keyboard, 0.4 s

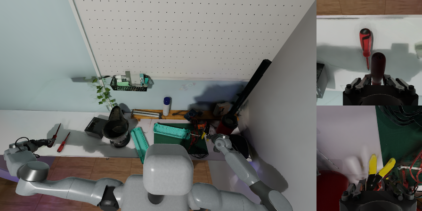R 464 1059 591, 11 76 64, -99 0 16, 38. L -820 1017 517, 4 75 66, -100 3 2, 28. Camera 1118, 1 75 66, 100 -2 0

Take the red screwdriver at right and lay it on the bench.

R> a1 f1 x1 L> a15 f65 s1 k6 j1 x28
